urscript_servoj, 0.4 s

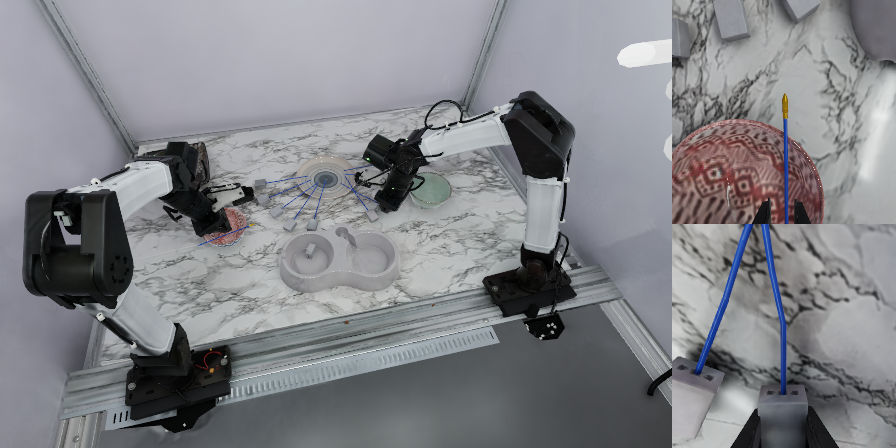R joints 41 112 72 -39 5 -2, 304 -155 19, 20 5 -98, 66 -74 9, 23. L joints -14 92 62 -48 19 62, 296 267 87, 11 -35 -93, -98 -20 -4, 13. Camera -263 151 768, 58 -16 -80, -27 -96 0
servoj([0.7192, 1.9571, 1.2517, -0.6834, 0.0832, -0.0299]) # right
rq_move(193) # right
servoj([-0.2492, 1.6134, 1.0740, -0.8321, 0.3262, 1.0827]) # left
rq_move(219) # left

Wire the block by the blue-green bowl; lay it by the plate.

servoj([0.7192, 1.9587, 1.2518, -0.6813, 0.0935, -0.0356]) # right
rq_move(230) # right
servoj([-0.2549, 1.6125, 1.0742, -0.8395, 0.3177, 1.0779]) # left
rq_move(221) # left
